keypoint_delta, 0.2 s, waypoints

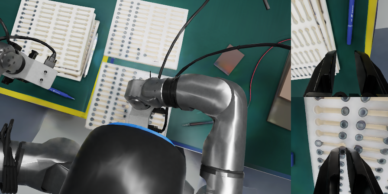R 16 661 66, 20 97 -17, -96 23 18, 8. L -301 580 156, -9 100 3, -39 -1 -92, 24. Camera 688, 0 99 16, 100 0 0

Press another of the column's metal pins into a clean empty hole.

R485506525500499497517497495 L500500500502500504499500496
